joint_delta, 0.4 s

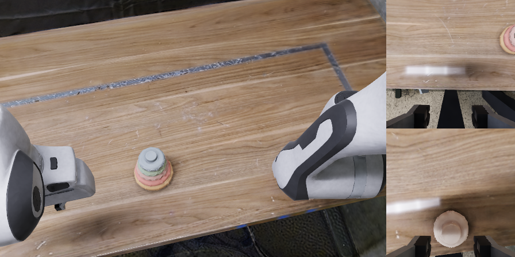R joints -1 9 -6 -164 7 173 40, 344 -302 64, 0 0 -100, -14 -99 0, 41. L joints -1 -24 2 -164 1 140 45, 343 252 209, -1 0 -100, 0 -100 0, 41. Camera 18 57 888, 53 -13 -84, -24 -97 0

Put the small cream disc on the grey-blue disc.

R461582546518527564478501 L501500500500500500500501
